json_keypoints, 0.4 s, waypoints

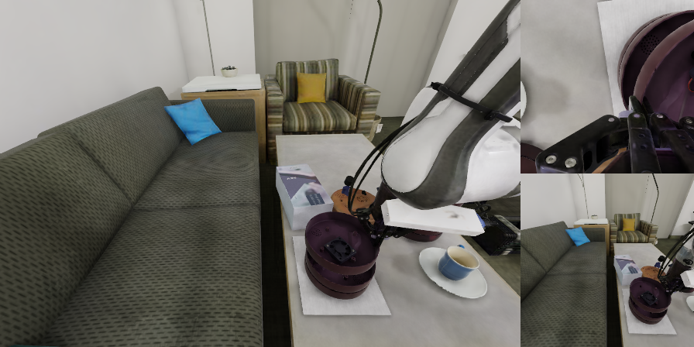R 535 158 132, 1 5 -100, 35 93 4, 4. Camera 264 472 547, 82 -13 -55, -17 -98 -3
{"arm": {"points": [534.8, 152.4, 251.6, 531.2, 146.7, 131.2, 539.6, 168.9, 132.2]}}

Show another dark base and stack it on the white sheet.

{"arm": {"points": [527.3, 143.0, 230.2, 526.1, 141.4, 109.8, 532.9, 160.4, 111.2]}}
